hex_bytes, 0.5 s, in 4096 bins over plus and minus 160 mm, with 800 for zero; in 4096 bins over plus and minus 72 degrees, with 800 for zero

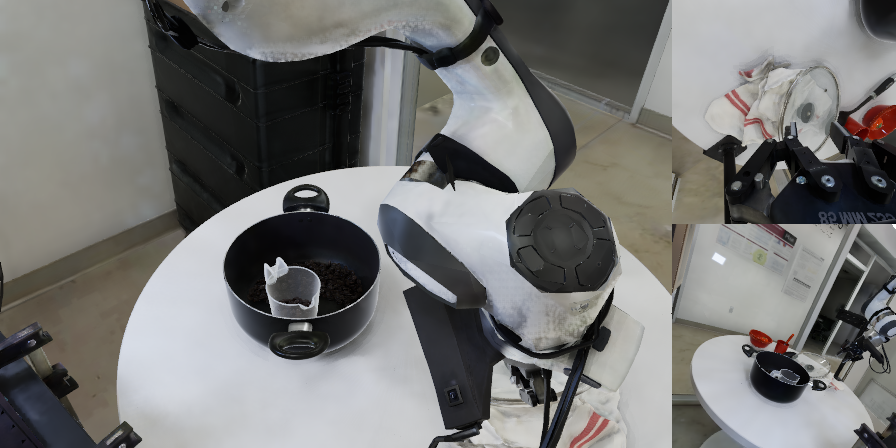R 202 549 432, 17 89 43, -21 -39 90, 47. Camera 737, 0 63 77, 100 0 0

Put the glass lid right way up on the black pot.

78176E7FD7F77E7835753
